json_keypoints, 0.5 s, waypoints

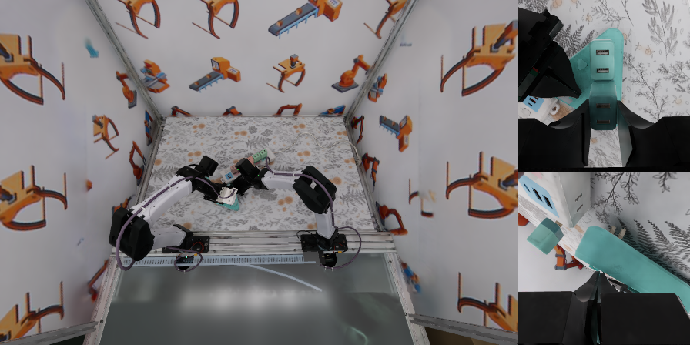R 237 129 52, 15 64 -76, -65 -52 -56, 0. L 187 152 91, -4 -50 -86, -92 35 -16, 28. Camera -160 -4 943, 48 -2 -87, -2 -100 1
{"right": {"points": [219.1, 52.6, 142.7, 243.6, 134.3, 57.7, 230.7, 123.9, 46.4]}, "left": {"points": [192.0, 212.3, 194.4, 165.5, 160.7, 86.7, 209.2, 143.8, 94.5]}}

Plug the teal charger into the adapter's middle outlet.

{"right": {"points": [218.7, 51.3, 139.1, 242.5, 130.7, 51.7, 229.5, 120.0, 40.8]}, "left": {"points": [195.6, 210.2, 190.1, 180.7, 153.3, 85.1, 199.1, 146.2, 88.2]}}
